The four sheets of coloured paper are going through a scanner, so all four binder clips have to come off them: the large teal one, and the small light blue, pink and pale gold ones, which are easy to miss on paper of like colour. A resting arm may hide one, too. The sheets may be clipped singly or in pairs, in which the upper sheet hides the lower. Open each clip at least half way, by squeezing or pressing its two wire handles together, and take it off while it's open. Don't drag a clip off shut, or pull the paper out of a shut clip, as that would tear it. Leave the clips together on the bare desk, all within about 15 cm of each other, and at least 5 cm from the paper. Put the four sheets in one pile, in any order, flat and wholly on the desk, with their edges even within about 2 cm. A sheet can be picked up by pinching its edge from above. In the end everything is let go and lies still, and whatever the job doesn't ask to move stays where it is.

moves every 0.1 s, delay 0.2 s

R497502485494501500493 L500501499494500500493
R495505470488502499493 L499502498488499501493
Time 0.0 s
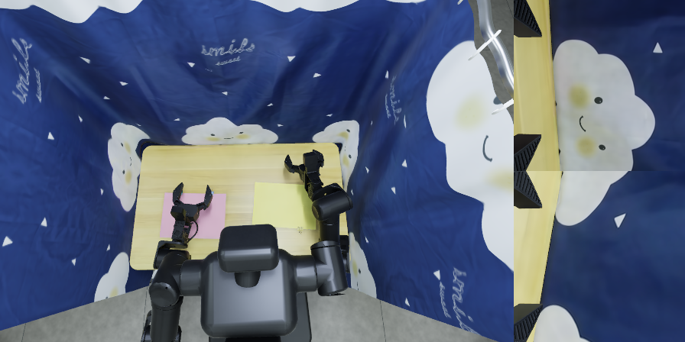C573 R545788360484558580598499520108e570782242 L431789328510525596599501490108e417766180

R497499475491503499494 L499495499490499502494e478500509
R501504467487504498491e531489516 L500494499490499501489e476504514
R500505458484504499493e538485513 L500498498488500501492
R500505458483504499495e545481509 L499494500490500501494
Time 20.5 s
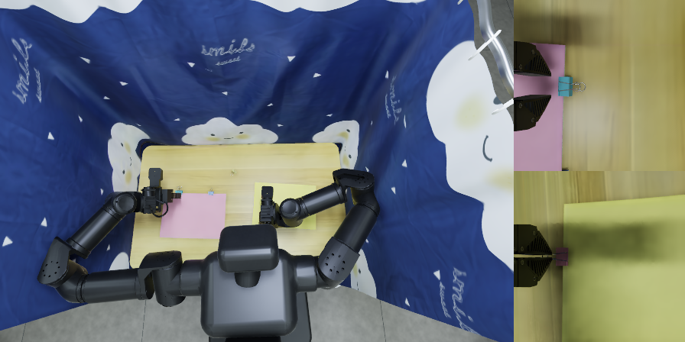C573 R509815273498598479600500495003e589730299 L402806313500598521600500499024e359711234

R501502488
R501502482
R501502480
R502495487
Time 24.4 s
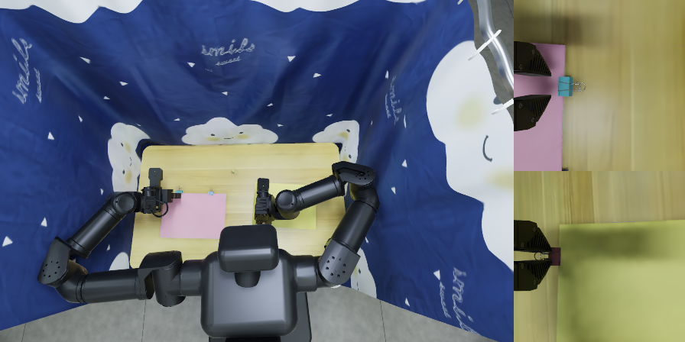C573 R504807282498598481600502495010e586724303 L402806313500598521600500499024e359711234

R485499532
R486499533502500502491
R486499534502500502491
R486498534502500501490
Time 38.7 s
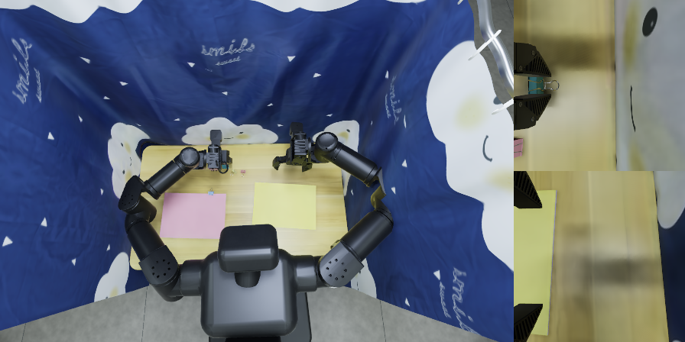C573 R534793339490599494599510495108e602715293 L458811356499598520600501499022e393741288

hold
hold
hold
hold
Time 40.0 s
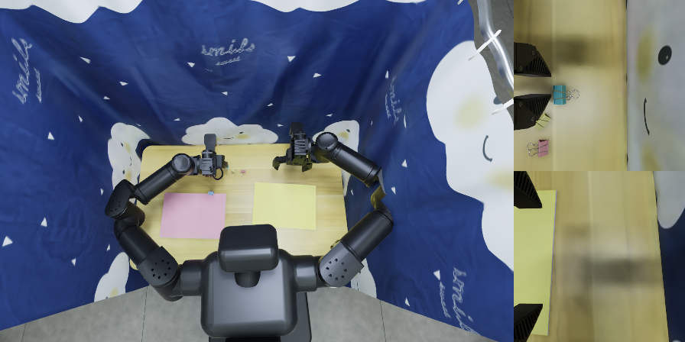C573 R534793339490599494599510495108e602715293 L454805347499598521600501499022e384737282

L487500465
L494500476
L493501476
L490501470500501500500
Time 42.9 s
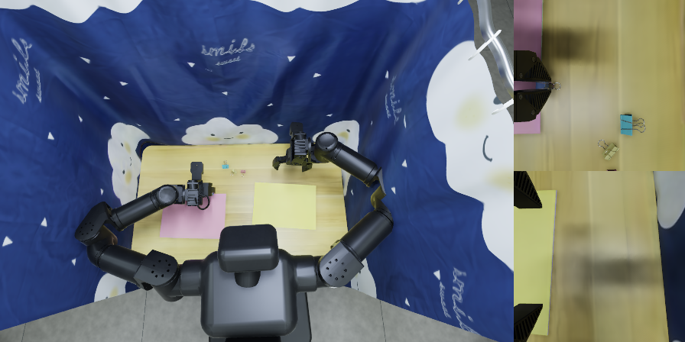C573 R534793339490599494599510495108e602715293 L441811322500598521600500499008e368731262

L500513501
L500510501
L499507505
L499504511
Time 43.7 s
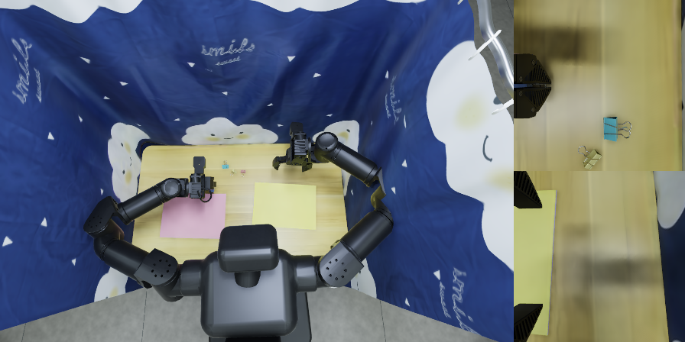C573 R534793339490599494599510495108e602715293 L442817330500598522600500499003e371734267

L499489499500500500526
L501495502501500500526
L500499501501500500520
L500499500500500500508
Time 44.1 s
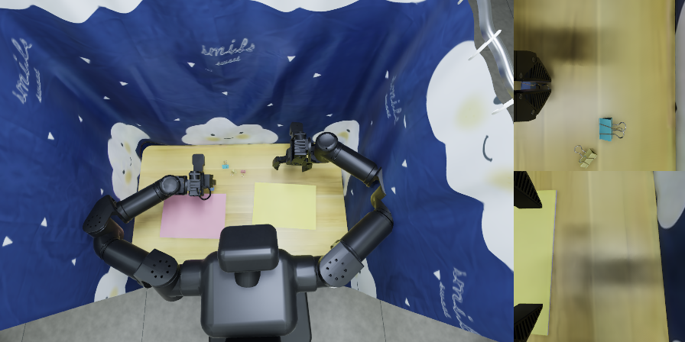C573 R534793339490599494599510495108e602715293 L441814330500598521600501499015e371733267

hold
hold
hold
hold
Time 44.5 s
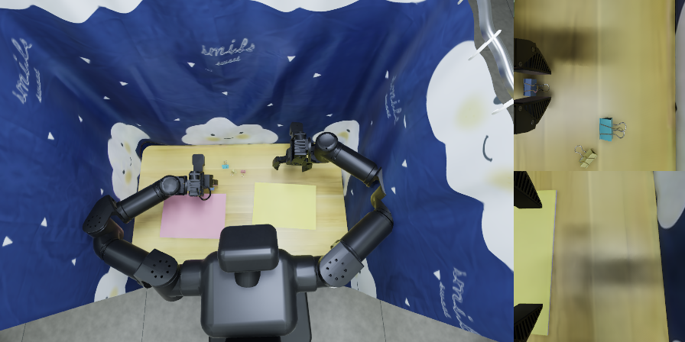C573 R534793339490599494599510495108e602715293 L441814330500598521600501499029e371733267

L500506497
L500513494
L501511493500500500472
L500505495500500500472
L500501498500500500481
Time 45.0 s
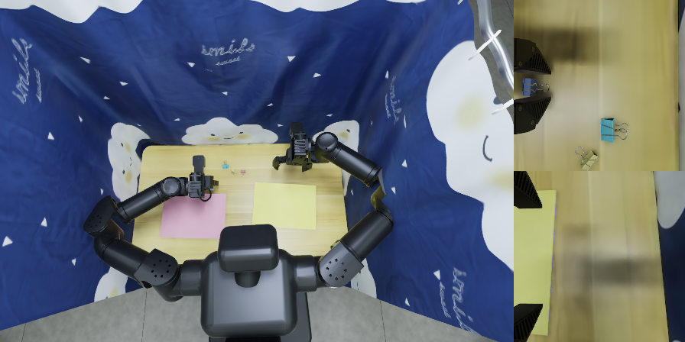C573 R534793339490599494599510495108e602715293 L441816329500598522600501499025e371733267

L499501499499500500492
L500501499499500500492
L500501499500500500492
L500483499
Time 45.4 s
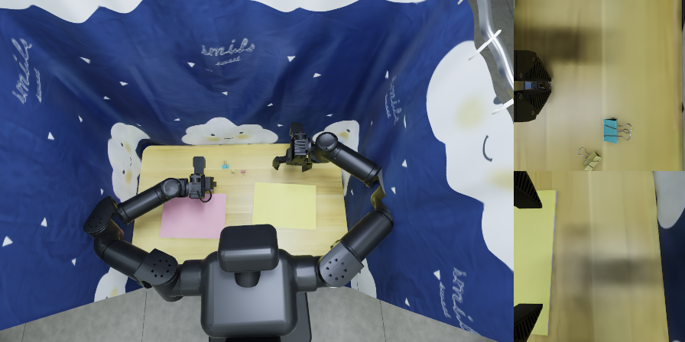C573 R534793339490599494599510495108e602715293 L441817329500598522600501499010e371733266

L500466499
L500472504
L500490504
hold
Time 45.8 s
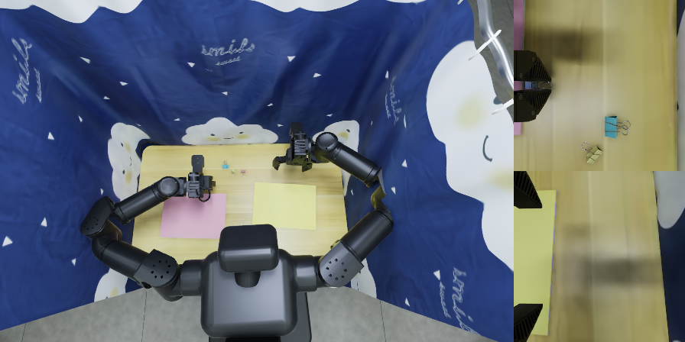C573 R534793339490599494599510495108e602715293 L441810328500598521600501499010e370732266

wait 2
L509497513
L518494525
L519494525
L517496526
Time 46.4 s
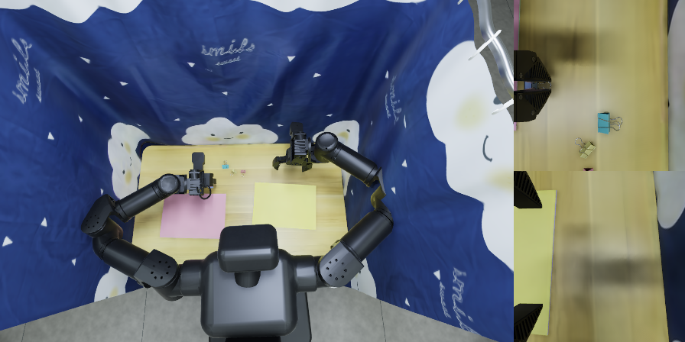C573 R534793339490599494599510495108e602715293 L444808331499598521600501499010e372731269

L519499529
L517499524
L508512513
L504525507e508503507
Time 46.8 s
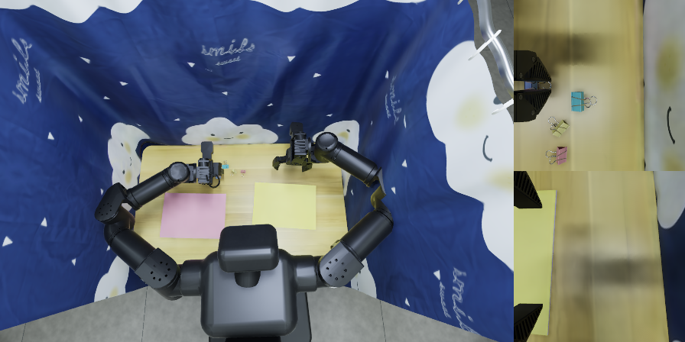C573 R534793339490599494599510495108e602715293 L452807342500598522600500499010e380733279

L502527501e505503504
L499519500
L499509500500500500514
L501504499499500500514
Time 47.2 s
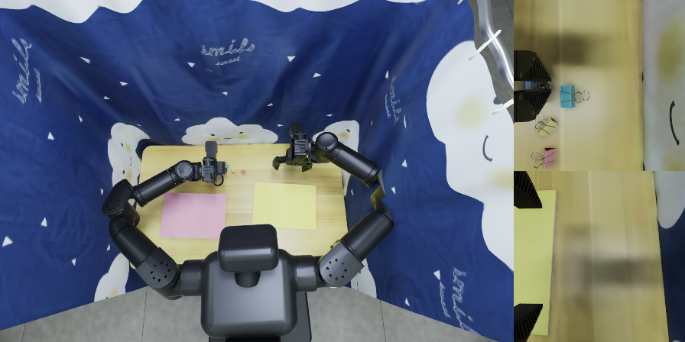C573 R534793339490599494599510495108e602715293 L453815345500598522600500499010e383735282

L501501500500500500511
L501501500500500500505
L500500499
hold
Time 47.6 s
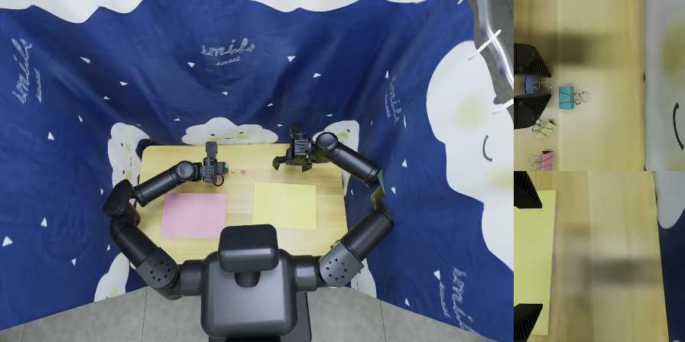C573 R534793339490599494599510495108e602715293 L453816345500598522600501499021e383735282

hold
L500481500
L500461500
L501468505
L501488504
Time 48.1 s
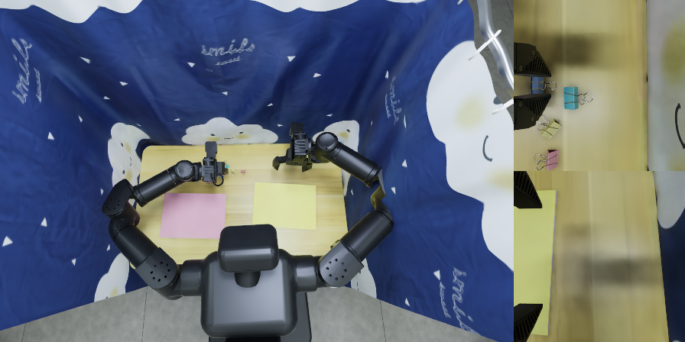C573 R534793339490599494599510495108e602715293 L453812344499598520600501499022e383734282

hold
hold
R488503492500500500489 L490496497500500500515
R475506484500500499489 L481493495500500500515
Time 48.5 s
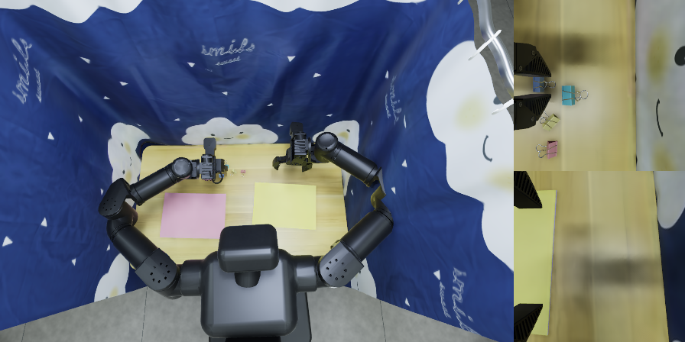C573 R534793339490599494599510495108e602715293 L454807345500598521600500499022e382731282

R469508479500498499491 L478492495500500500511
R482505486500498499495 L489495497
R483505487500499499488 L488495497501500499516
R476506484500500499489 L483493495501500499515
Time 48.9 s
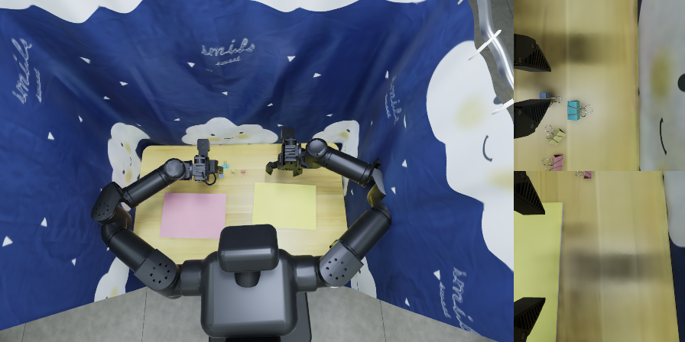C573 R525795334491599495600509496097e599716295 L447805343499598521600501499036e377729278

R469508478500499499491 L477492495500499500511
R482506486 L489494497
R482505486500499499489 L488494497501500500516
R476506484501500499489 L483493495501501500516
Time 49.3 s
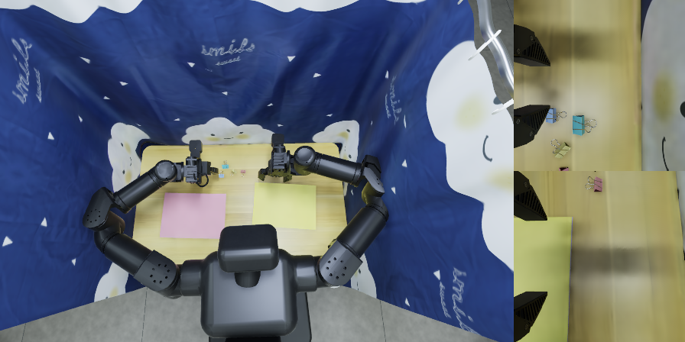C573 R515797328492600495600508496086e595718298 L440803340500598521600501500050e373727273

R468508478500498499491 L477492495500500500512e489488485
R482506486 L487495498500500500505
R482505486500499499488 L487495497501500500516
R476506484501500499489 L483494494500500500515
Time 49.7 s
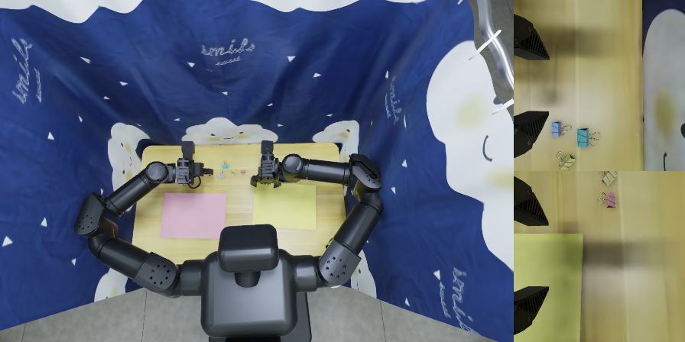C573 R506799322493600496600507497075e589720302 L433800338500598521600500499064e370724268

R469508477500499499492 L477493495500499500511
R482505486 L488495498
R482505486500499499488 L486495498501500500516
R476507485500500499489 L482493495501501500515
